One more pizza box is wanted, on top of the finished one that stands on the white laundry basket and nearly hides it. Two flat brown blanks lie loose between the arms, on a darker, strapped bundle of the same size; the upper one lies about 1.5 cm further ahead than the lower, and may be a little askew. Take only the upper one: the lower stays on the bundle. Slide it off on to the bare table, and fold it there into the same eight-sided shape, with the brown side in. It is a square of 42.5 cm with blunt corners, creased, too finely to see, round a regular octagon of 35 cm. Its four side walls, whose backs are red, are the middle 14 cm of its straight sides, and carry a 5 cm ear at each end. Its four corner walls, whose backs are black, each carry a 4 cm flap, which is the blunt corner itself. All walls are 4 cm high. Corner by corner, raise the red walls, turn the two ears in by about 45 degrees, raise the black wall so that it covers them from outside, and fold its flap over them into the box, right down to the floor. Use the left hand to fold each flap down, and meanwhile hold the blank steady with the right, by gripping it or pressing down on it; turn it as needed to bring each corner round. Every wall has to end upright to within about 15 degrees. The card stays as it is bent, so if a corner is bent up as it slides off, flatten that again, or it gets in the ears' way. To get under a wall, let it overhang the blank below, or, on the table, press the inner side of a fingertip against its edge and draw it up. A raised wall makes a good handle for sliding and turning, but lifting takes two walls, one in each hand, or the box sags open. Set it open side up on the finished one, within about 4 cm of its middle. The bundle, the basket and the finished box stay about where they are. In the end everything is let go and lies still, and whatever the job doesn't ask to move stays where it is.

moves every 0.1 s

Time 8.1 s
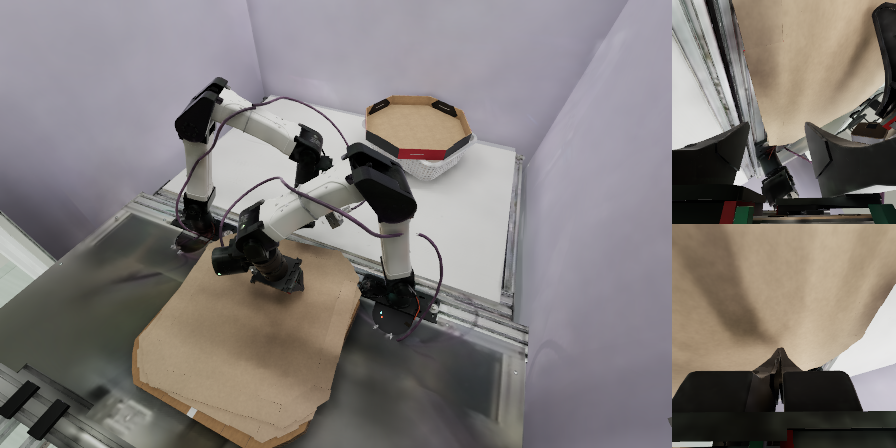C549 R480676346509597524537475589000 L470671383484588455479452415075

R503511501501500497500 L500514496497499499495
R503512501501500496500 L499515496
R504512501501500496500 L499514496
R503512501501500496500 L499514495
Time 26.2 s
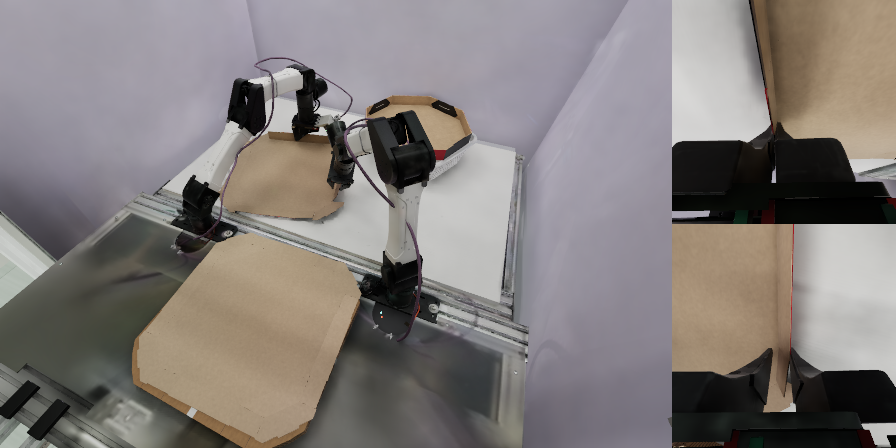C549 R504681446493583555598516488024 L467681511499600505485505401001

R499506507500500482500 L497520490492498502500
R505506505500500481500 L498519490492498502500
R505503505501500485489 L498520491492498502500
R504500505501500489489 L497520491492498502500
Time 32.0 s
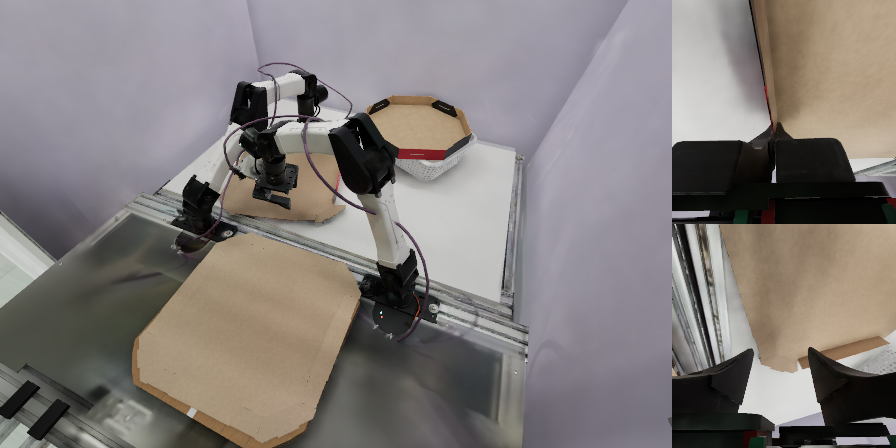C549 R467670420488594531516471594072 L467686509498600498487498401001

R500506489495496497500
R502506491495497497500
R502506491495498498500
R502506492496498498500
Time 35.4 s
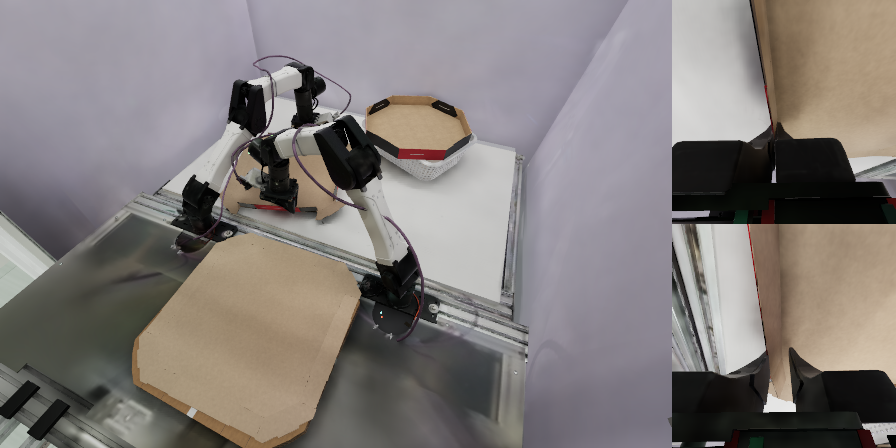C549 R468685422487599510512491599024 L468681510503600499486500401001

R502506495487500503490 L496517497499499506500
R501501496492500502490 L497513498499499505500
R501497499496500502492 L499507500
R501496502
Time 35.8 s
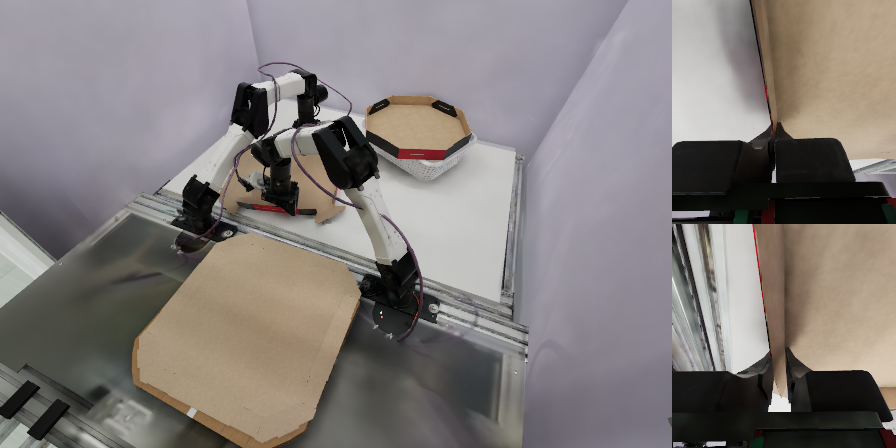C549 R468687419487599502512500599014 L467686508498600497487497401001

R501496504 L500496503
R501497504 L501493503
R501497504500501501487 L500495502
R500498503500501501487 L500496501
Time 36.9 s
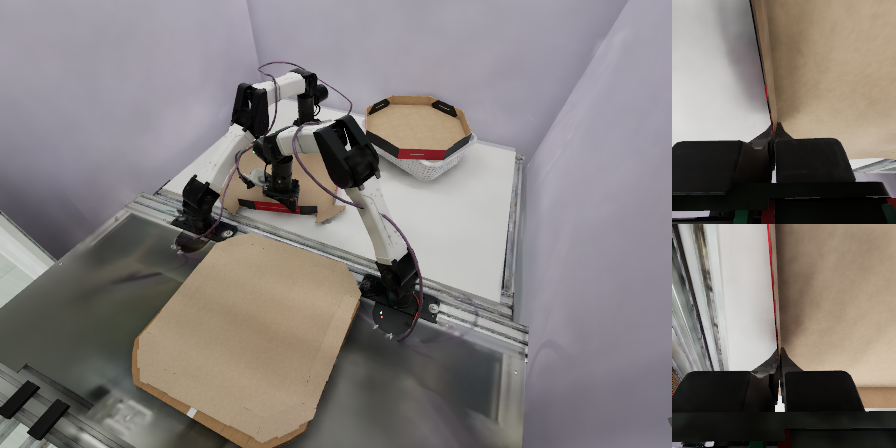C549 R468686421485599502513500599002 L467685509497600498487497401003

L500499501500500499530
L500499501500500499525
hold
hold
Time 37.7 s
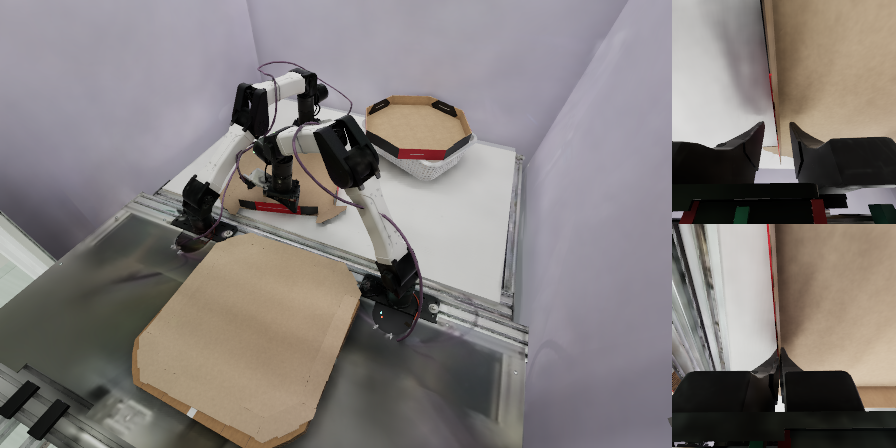C549 R468686420486599501513501599002 L467685509497600498487498401036

L480473499500501499515
L468470493
L466471490
L468469488499492498500
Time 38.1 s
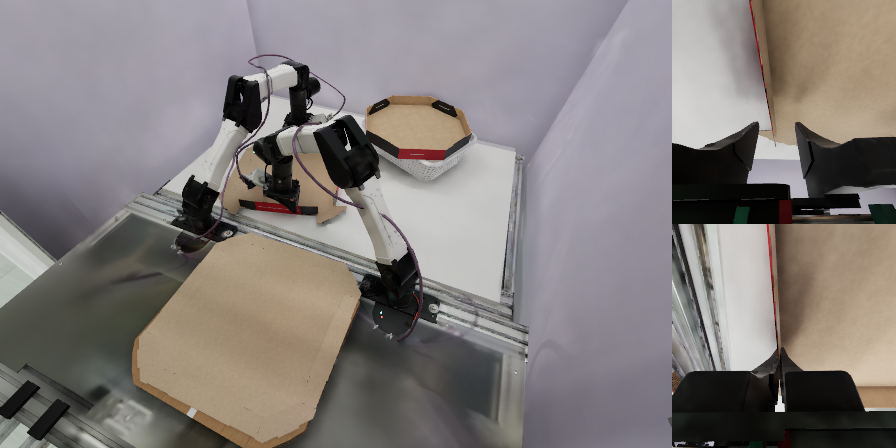C549 R468686420486599501514501599002 L459677508497600497488497401050

L473474485499485497500
L472485477497478497505
L472491473496473496505
R499496501500499501500 L472494472496470495506
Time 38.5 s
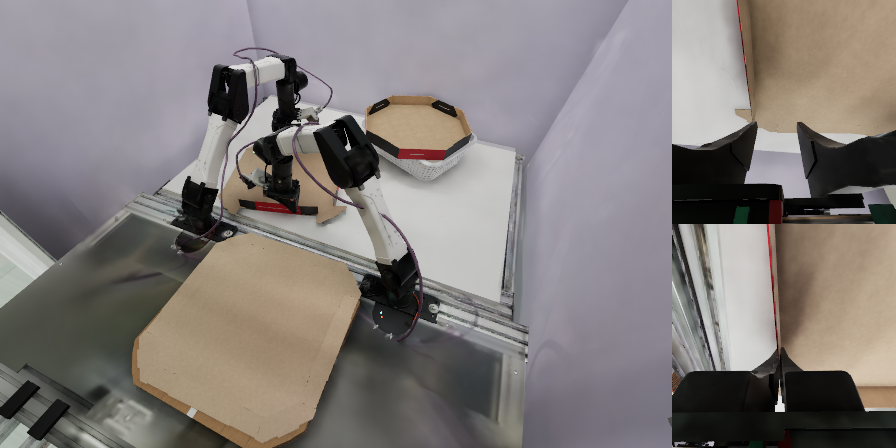C549 R468686420486599501514501599002 L450672501498600494506494400055

R499492501500499502500 L474495473497469494500
R499487501 L476497473498469494500
R498483500501499503500 L477499472498469494500
R498479500501499504500 L478500472498469494505
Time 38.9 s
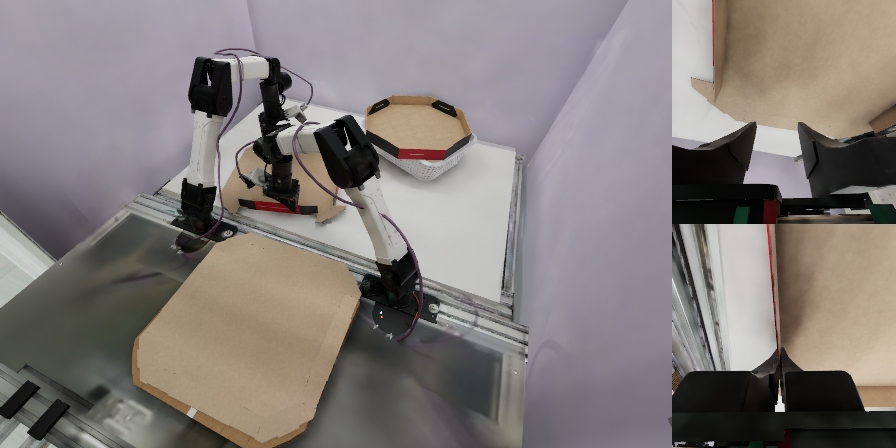C549 R468686421486599501514501599002 L440671492503600491533491406058

R499476499501499504500 L478500473498469494505
R499472499501499504500 L477500473497469494506
R498468499501499505500 L477501473497469494500
R498470499501499505500 L477501472497469494505
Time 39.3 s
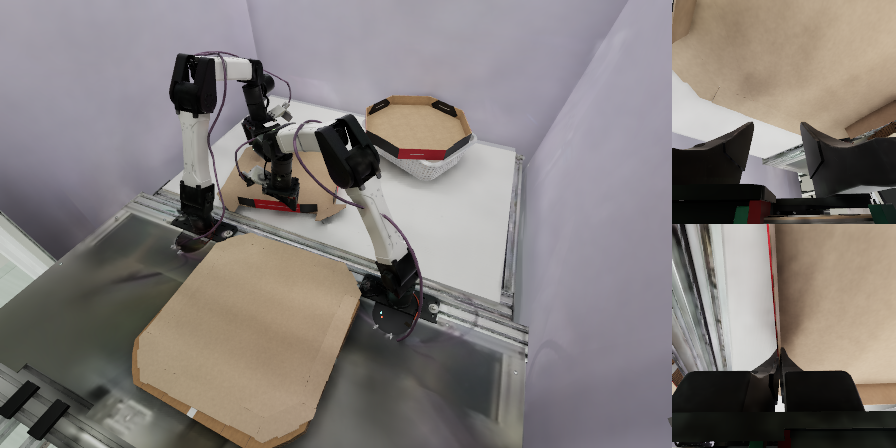C549 R468683421485599502514500599002 L432671483508599490558487420064

R499475499500499505500 L477502471497469495500
R500479498500499504500 L478501471496469495505
R500482498500499504500 L478502471496469495500
R500483499500499503500 L478502471496470494500
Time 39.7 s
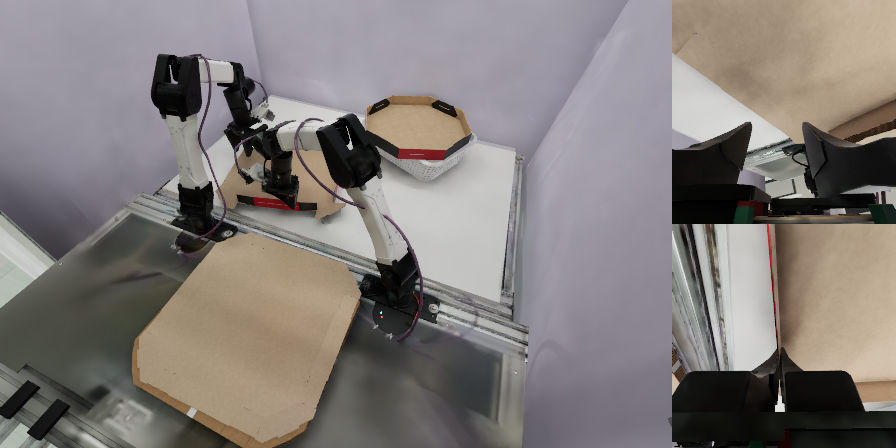C549 R468682421484599502514500599002 L423670475514599491578483440069

R500482499500499504500 L477503470496470494500
R500484499500499503500 L478503471496470494505
R500488500 L478503471496470495505
R500495500 L479504471495471495506
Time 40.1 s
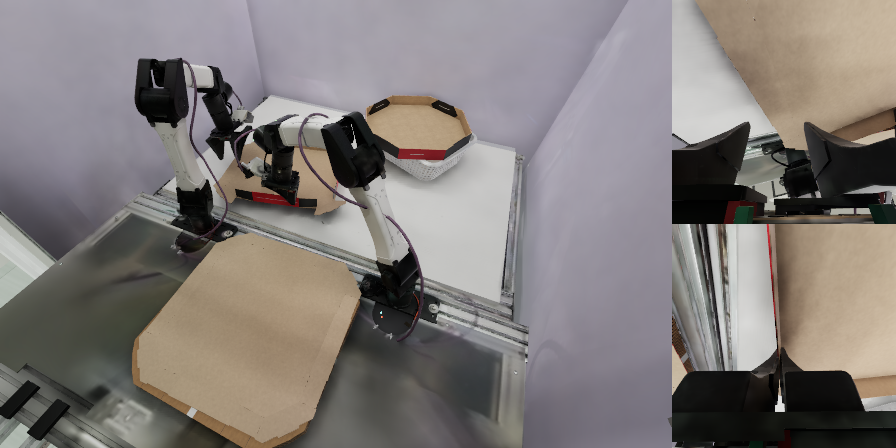C549 R468677420481598502514500599002 L414670466520598493592479466074

L481504473495474495500
R500504500 L487504479496479495500
R500504500 L496511486497487496500
R500504500 L502516492498493497500
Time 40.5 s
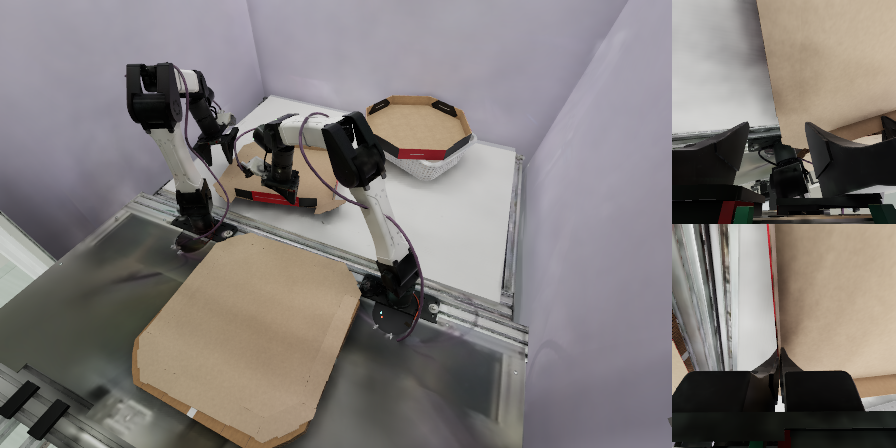C549 R468677420481598502513500599002 L408671460523597495596477485076

R500504500 L505520495498497497500
R500504500 L505516497499498497500
R500504500 L504515498499498498500
R499504500 L504515497498498498500
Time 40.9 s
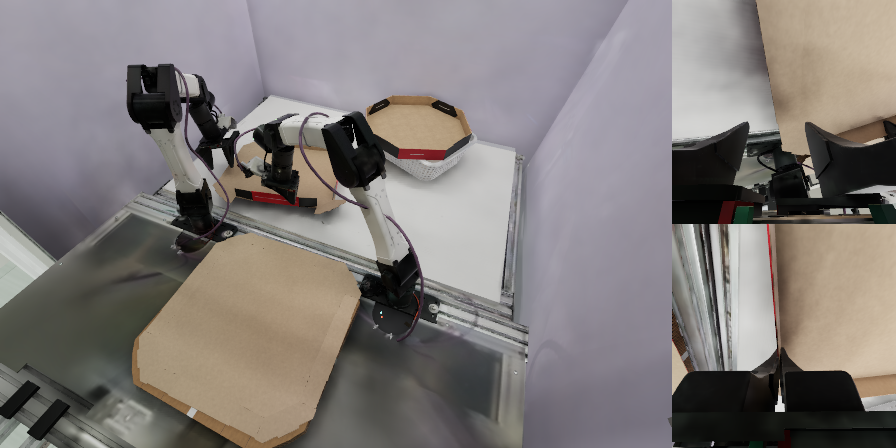C549 R468677420481598502513500599002 L409674460523597497596477486076

R500504500 L504517496497498498500
R500504500 L504517495497498498500
R499504500 L504518495497499498500
R500503500 L504517495497499498500
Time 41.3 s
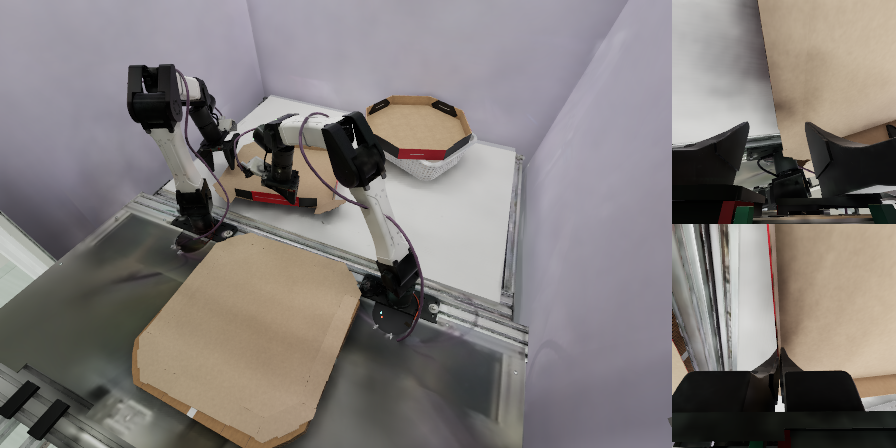C549 R468677420481598502513500599002 L409676460523597497596477486076

R500503500 L504514495497499498500
R500503500 L504512495496499498500
R500503500 L504510494496499498500
R499502500 L504509494496499498500
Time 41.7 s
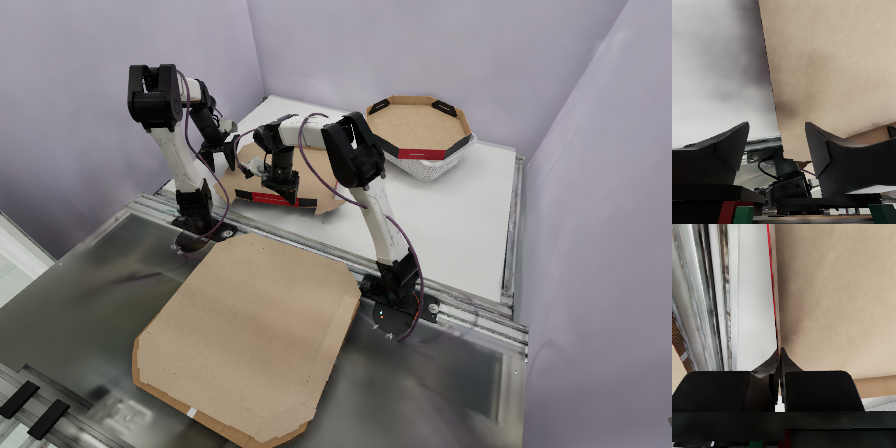C549 R468677420481598502513501599002 L409677461523597497596477486076

L504509494496499498500
L504509494496499498500
L503508494497499498500
L503505496
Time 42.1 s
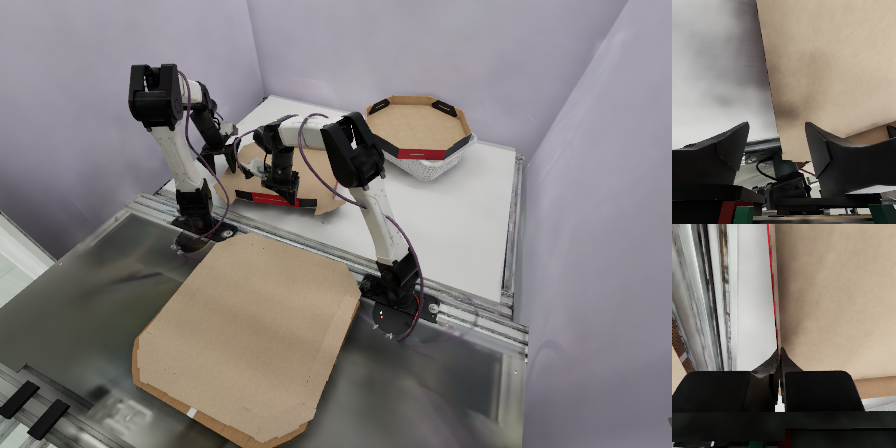C549 R468677420481598502513501599002 L409679460524597495596475487076

L502501498
hold
hold
hold
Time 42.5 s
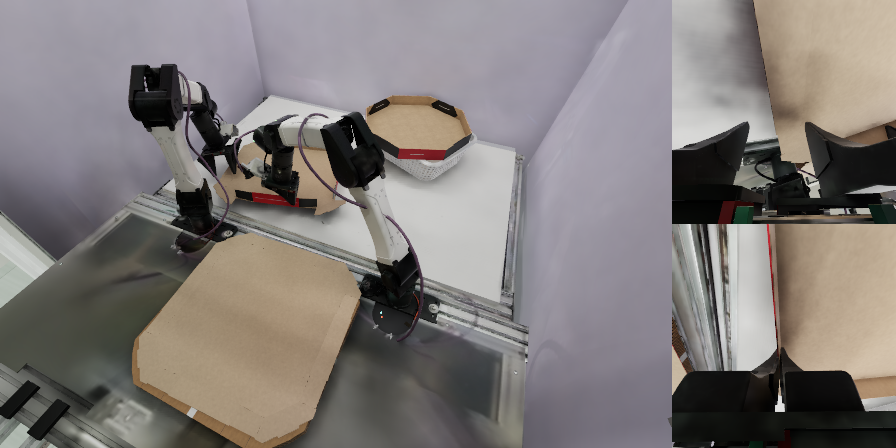C549 R468677420481598502513501599002 L410680459525597495596474488076

hold
R500502500 L508506501500498500500
R500504501 L515512502500497500500
R500506500 L518515502
R501509499 L516515503
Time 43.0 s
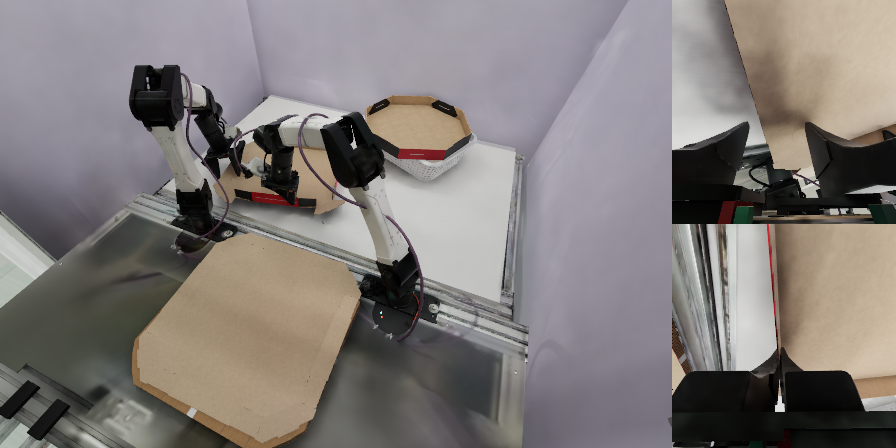C549 R467678421481598502513500599002 L413682459525597495596474489076

R502508498 L517511503
R502507499 L521507502
R502505499 L522503502
R501504499 L521500501
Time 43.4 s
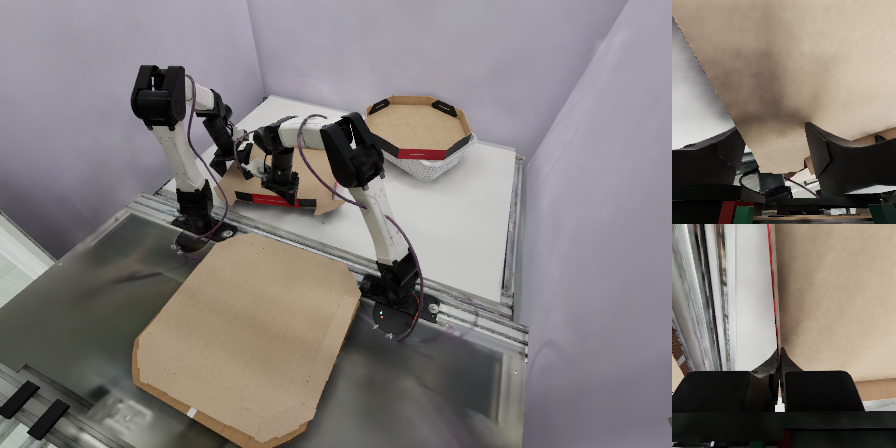C549 R467678421481598502513500599002 L419684459525597495596474489076

R502508498 L510497502500498501482
R501511499 L503493501500498500482
R499513501501499499500 L501491500499499500470
R497512503 L502489500499499500483
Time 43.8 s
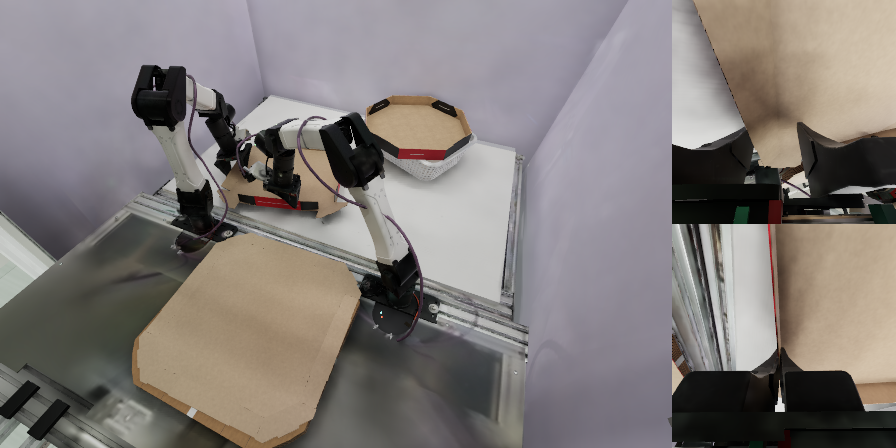C549 R469681420483599501514502599002 L420684459524597496596475490049

R497513503501499499500 L503490500500499500474
R498513503 L503491501500500499485
R500514501501499498500 L501494502501500504483
R501514500500499497500 L499497502502501509493
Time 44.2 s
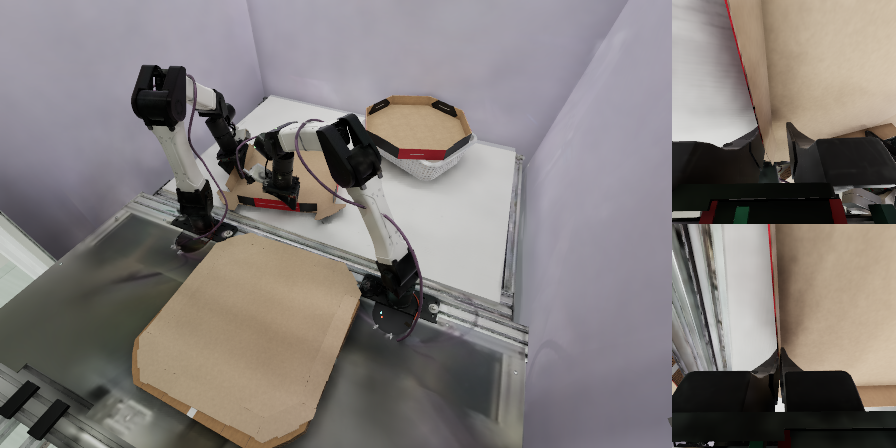C549 R468684421482598501514501599002 L421684459524597495597476491025

R502511499500499497500 L498500502503501514495
R503509498500499497500 L496502502503500518500
R503506498500499497500 L492502503503499519500
R503505498501499497500 L489503504503498520500
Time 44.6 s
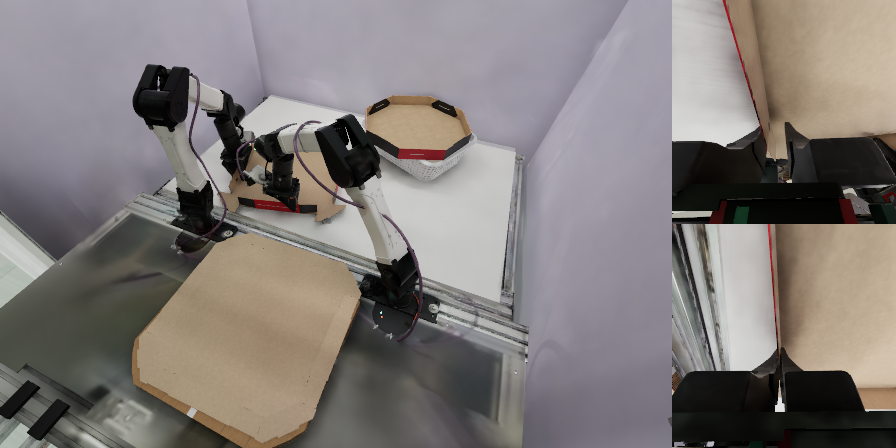C549 R468685421483599501514501599002 L421685458511599496599489488023

R503504498 L488502504503498515490
R504504498 L489501505502498511490
R504504497 L491500505502498508492
R504503497 L493500504501499506500
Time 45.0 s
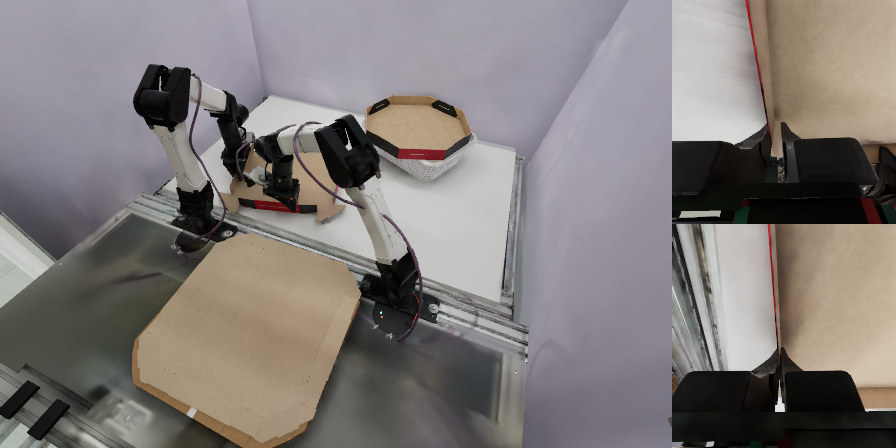C549 R468686422484599502514500599002 L420685458503600497599497490013

R503501497 L494500504501500505500
R503501497 L495500504501500505500
R503500497 L496499503501500504488
R503500497 L498498503501500502488
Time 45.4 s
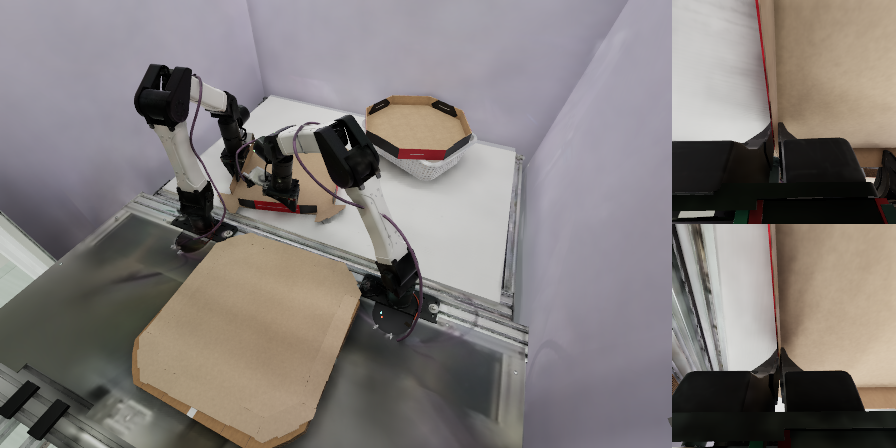C549 R468686422484599503514499599002 L418686458499600497599500490004

R503500497 L499498503501500501494
R503501496 L500498503
R503501496 L500498503
R503500497 L501498503
R502500497 L501498503
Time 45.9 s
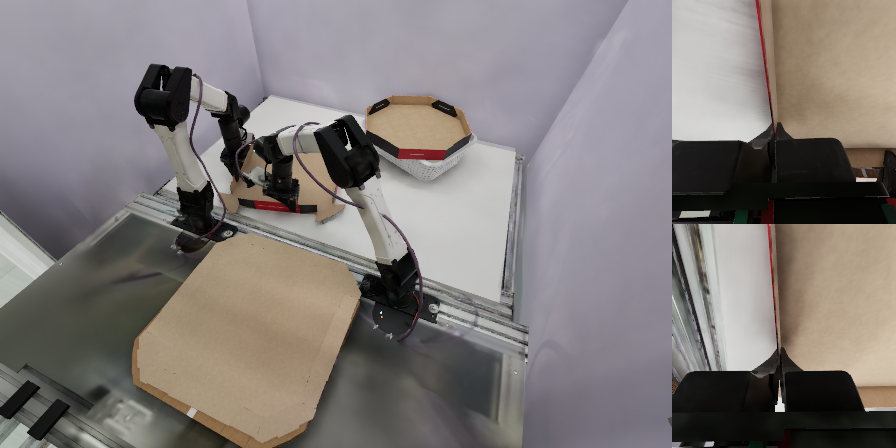C549 R468686422484599503513499599002 L418686459499600497599501489002

R502500497 L501498503
R502500497 L501498502
R502500496
R502500496 L500500501501500500540
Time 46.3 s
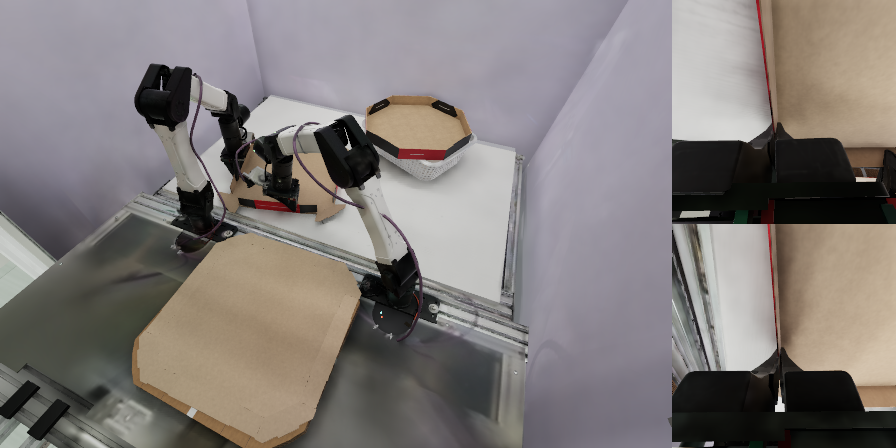C549 R468686422484599503513499599002 L418686459499600497599501489005

R502500496 L500500501501500500540
R501500498 L500500501501500500532
hold
L499501498
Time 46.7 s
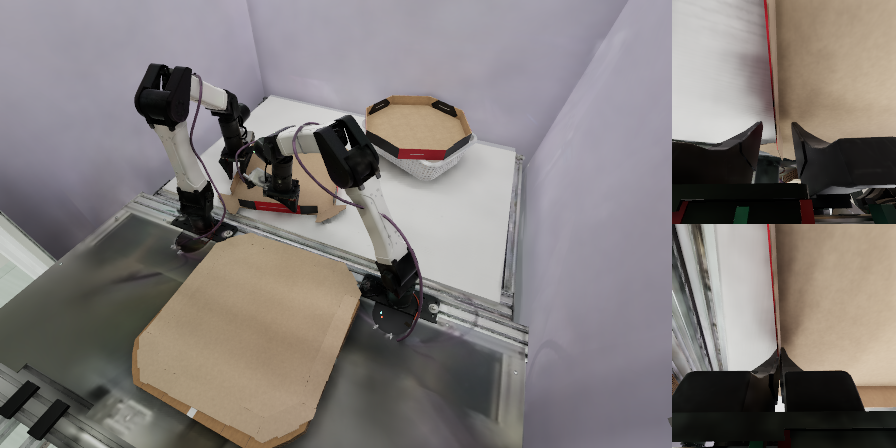C549 R468686421485599502513499599002 L419685460499600498600501490041

L499501498
L499501498
L499488496499501500508
L499475494499501500508
L498463492499501500514
L498454492500501500508
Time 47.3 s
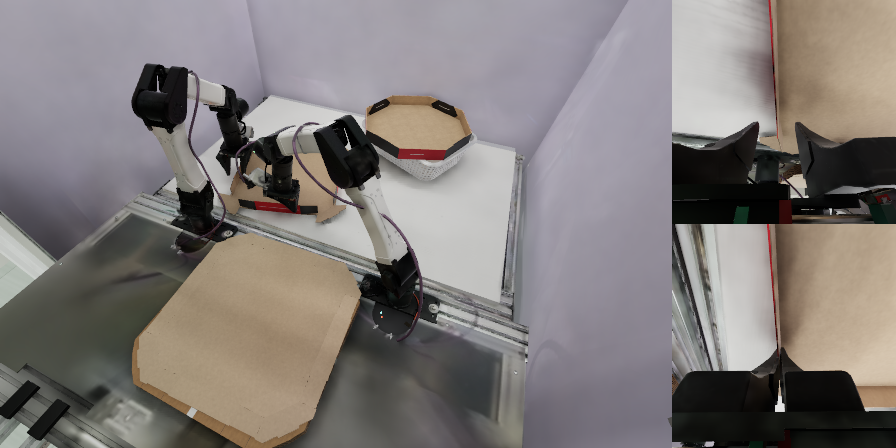C549 R468686421485599502513499599002 L419679460500600501600500490053

R511497503499493501500 L494465495498501497509
R523495505499486501500 L489479497495502495500
R532495507499478501500 L485492500493502493505
R538495512501475501500 L485497503493503491500
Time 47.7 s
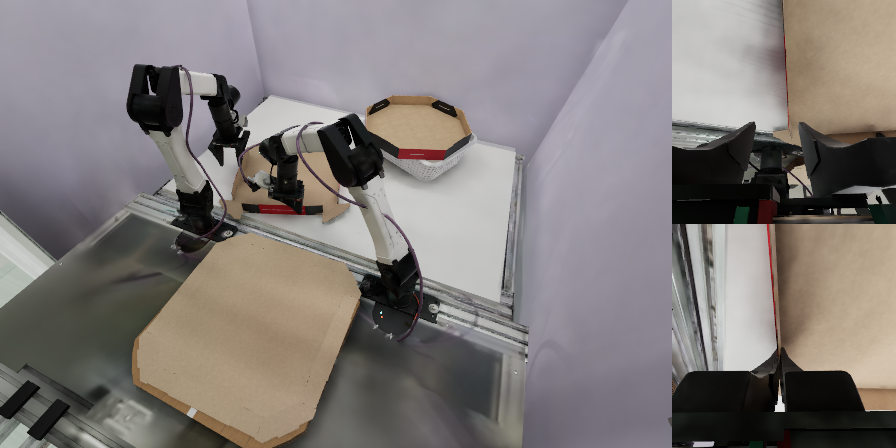C549 R472686420486599498504503600002 L416672462502600502600498492059

R538495520502473502500 L488498506494504489505
R535494524504471503500 L491497507495505487500
R532494527504470503500 L492496508495505486506
R530494529505469503500 L492496509495506486500
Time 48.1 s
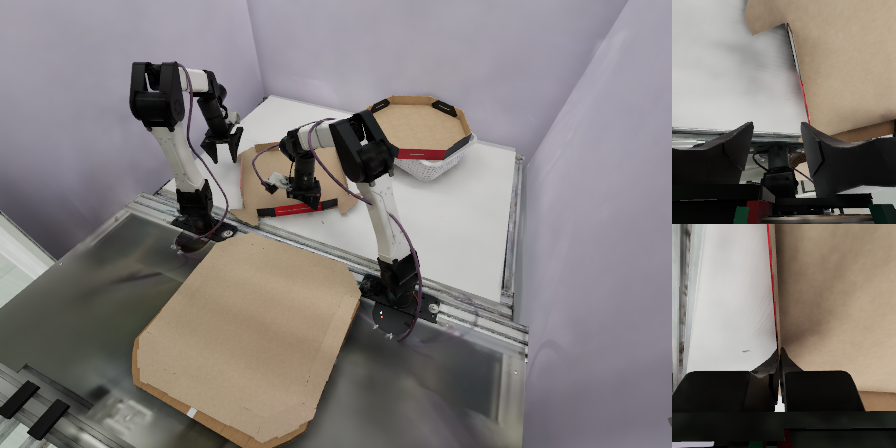C549 R486686424487599491478506597002 L410672466511599500599489492066

R527494531505470504500 L494497508495506486505
R523493530505472504500 L495497506495506487500
R516493527505476504500 L498497503496505488500
R510493526505479504500 L501498499497504491500
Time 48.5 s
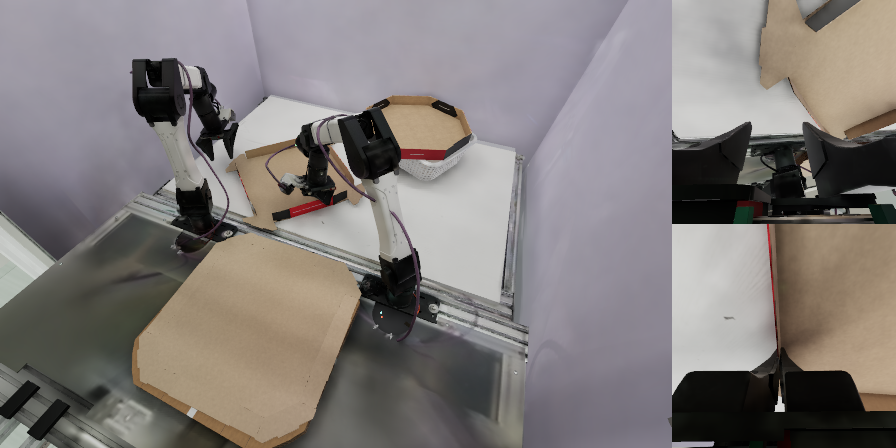C549 R494686428489599487459507591002 L407671470519598498598481490069

R505493527505482504500 L504500497497504493500
R502493528506484505500 L506500495497503494500
R501495528506487505500 L506501495497503495500
R501495524505489504500 L505501495496502495500
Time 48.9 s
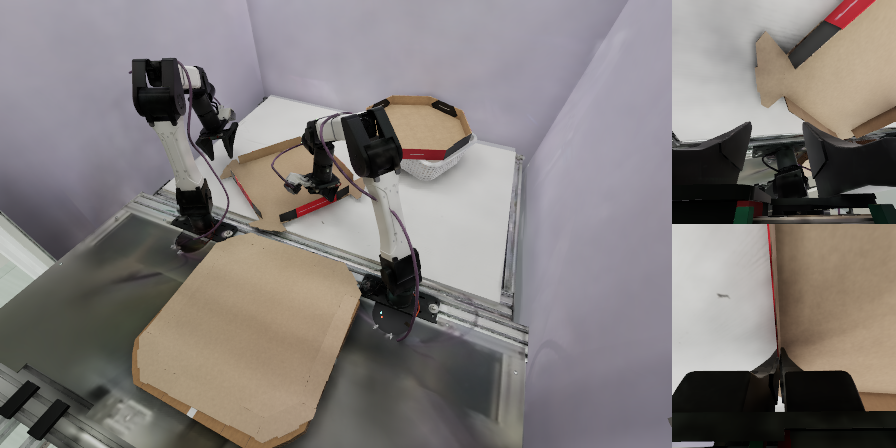C549 R498686431490598485446507584002 L407671470521598498597479488069

R500495524505490504500 L505502494496502495500
R499495522505492504500 L505502494496501495500
R498498519505494504500 L505503494496501495500
R496500517505496503500 L505505494496501496500
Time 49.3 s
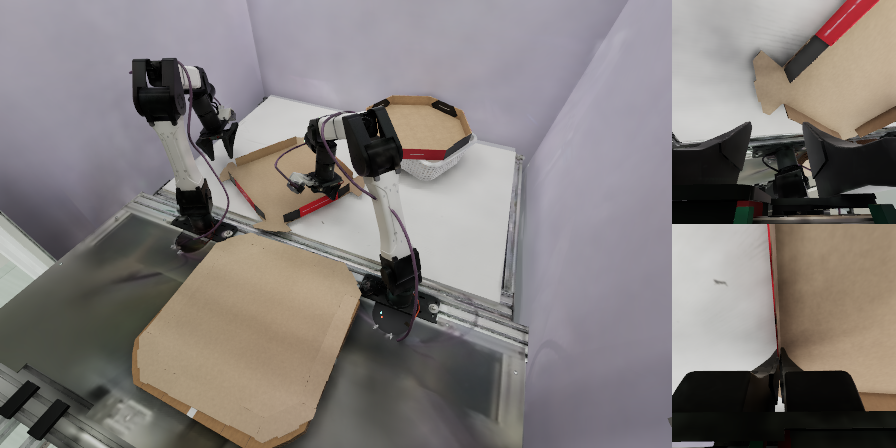C549 R499686433490598485441507580002 L407672470521598498597479488069

R495500517505497503500 L505505494496501496500
R495500516505498503500 L504505494496501496500
R495500517505498503500 L504505494496501496500
R495499517505498503500 L505505494496501496500
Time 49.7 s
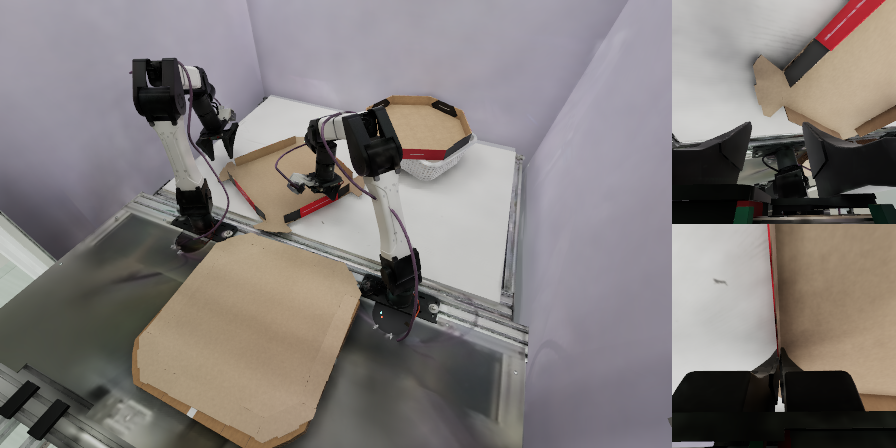C549 R499686433490598484440507580002 L407672470521598498597478488069

R495499517505498503500 L505505494496501496500
R495498517505499504500 L504504494496501496500
R495498516505499503500 L504504494497501496500
R496498512504500503500 L503502494497501497500
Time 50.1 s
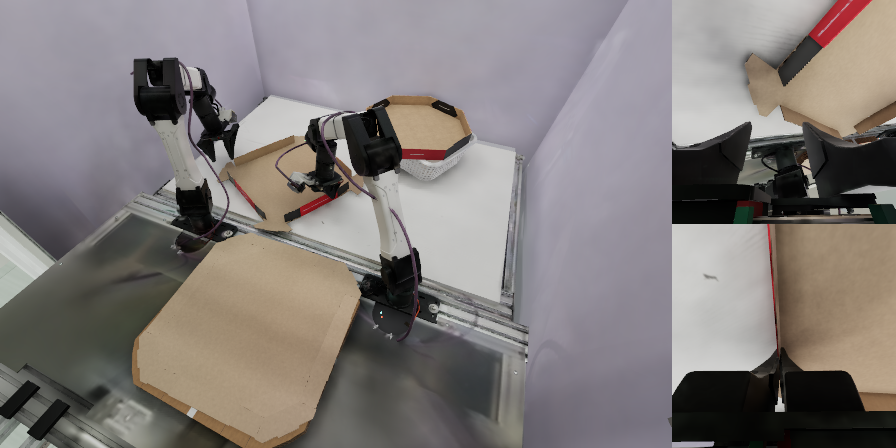C549 R498686435489598486439504579002 L408673470524597496596476488069

R496498508503500502500 L502501495
R497499504 L501500497
R498499502 L500500498
hold
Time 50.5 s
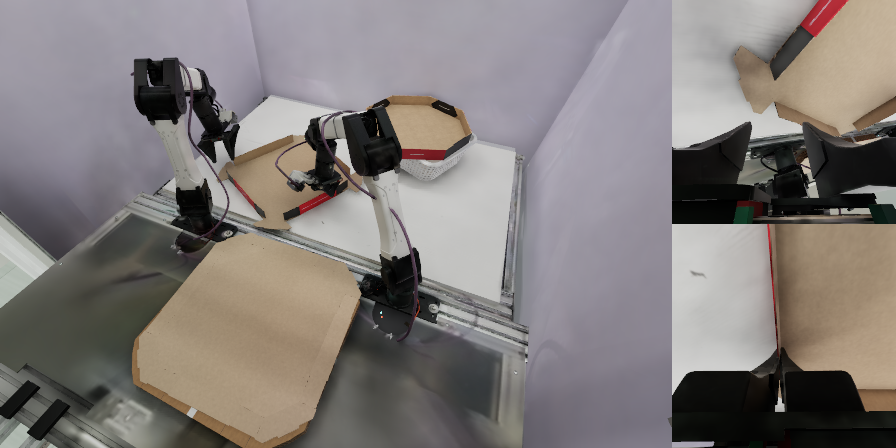C549 R498686437488599489439502579002 L408673469525597495596474488069

hold
hold
R501499498
R501499498
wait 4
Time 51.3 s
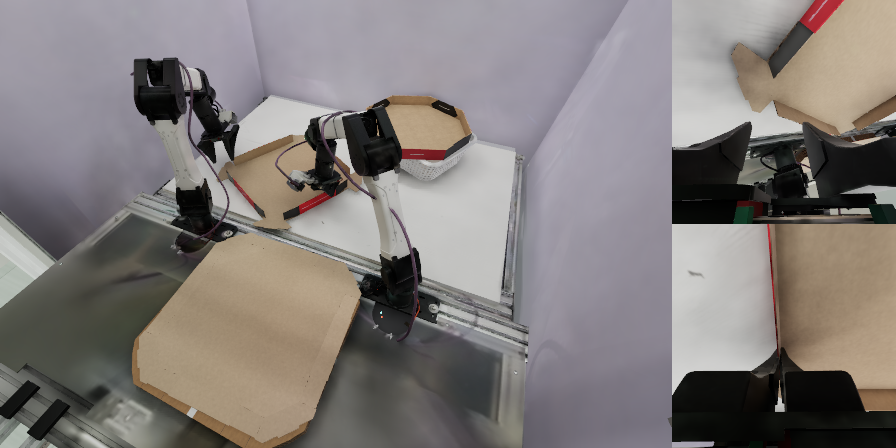C549 R497686437488599489439501579002 L408673469525597494596474488069

R501499499 L503501486501499505513
L507503472502499511513
L510503460503498516509
L508497475507499514500
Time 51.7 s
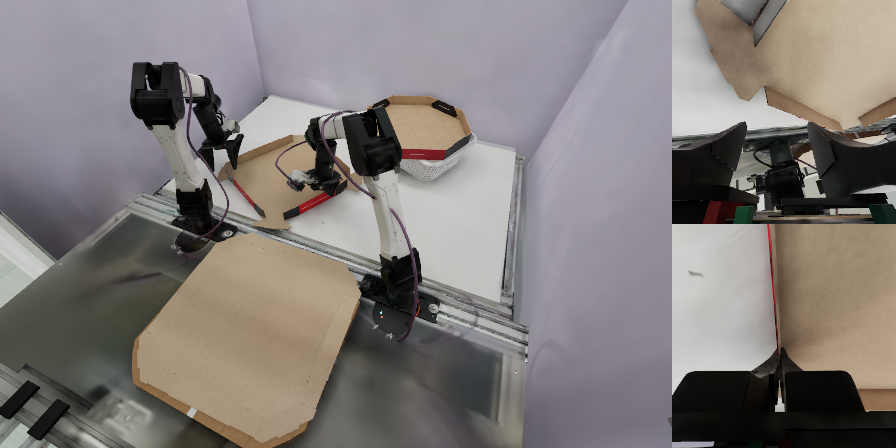C549 R497686437488599489439501579002 L411674458519598490597480487082

L507509490509498517500
L507525498509496520500
L506527500506497518500
L509529505507497513500
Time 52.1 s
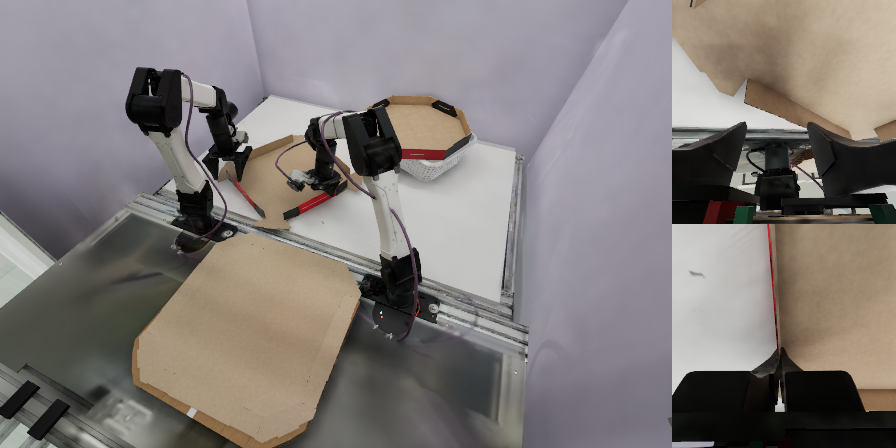C549 R498686437488599488439502579002 L414680452504600491599494484082

L509530514509495507500
L519524515508495505500
L530513514506497503500
L534502523507497502500
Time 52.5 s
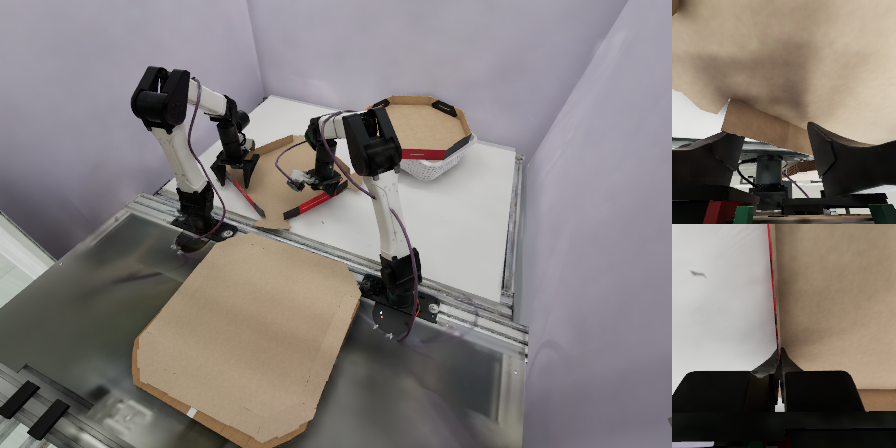C549 R498686437488599488439502579002 L419687451500600491599499485082

L533497528508496502500
L526496531508496501500
L520496527507496501500
L498496527507497501500
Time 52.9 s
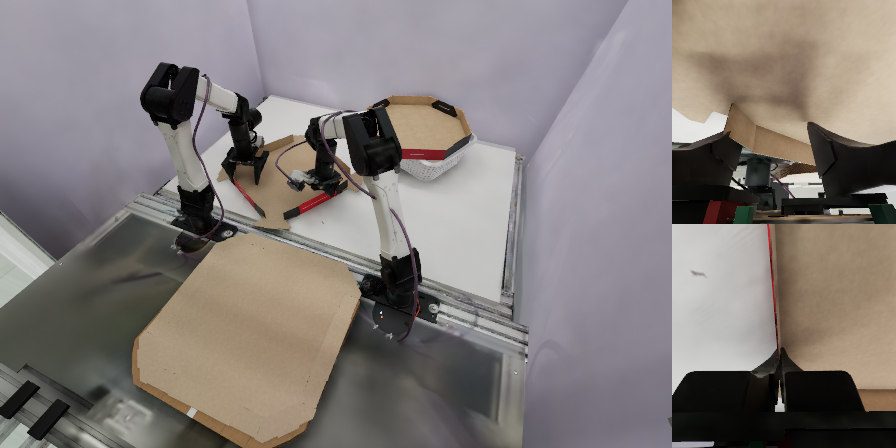C549 R498686437488599488439502579002 L426687456500600493599499487082

L480496529506497501500
L476496527506498501500
L471495534506500502500
L472495538506503502500
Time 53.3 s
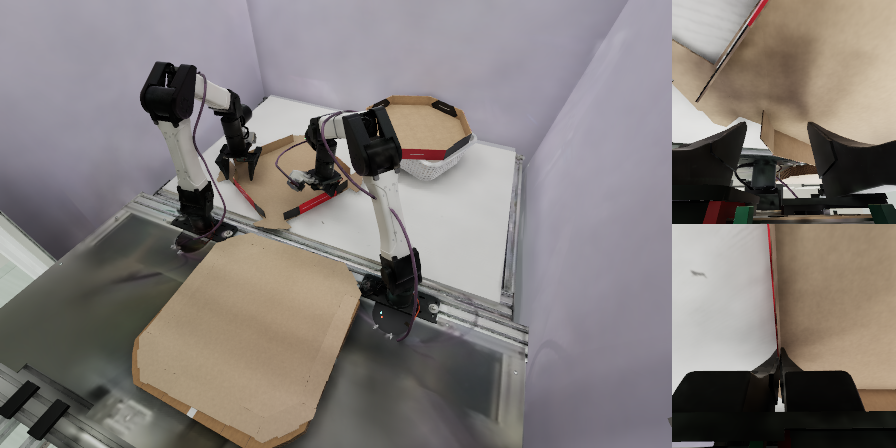C549 R498686437488599488439502579002 L419686462501600494600499492082

L476494537505504502500
L482495541504503502500
L491496545504503502500
L497496544503503503500
